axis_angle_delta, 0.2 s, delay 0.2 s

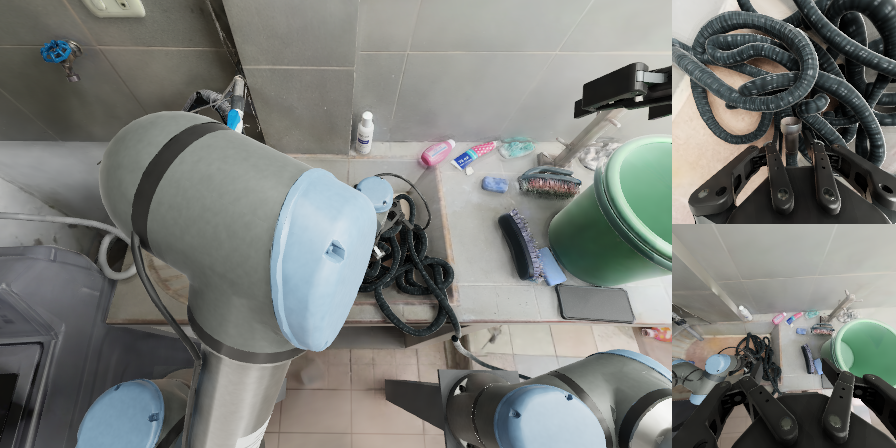R 376 -346 610, 46 0 -89, -1 -100 -1, 88. L 388 -69 69, 0 0 -100, -78 -62 0, 41. Camera 71 1 921, 42 0 -91, 1 -100 0

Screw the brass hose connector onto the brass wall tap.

left position: -0.1 0.1 -0.1; rotation: -0.04 0.49 0.87 0.7; gripper: 0.0
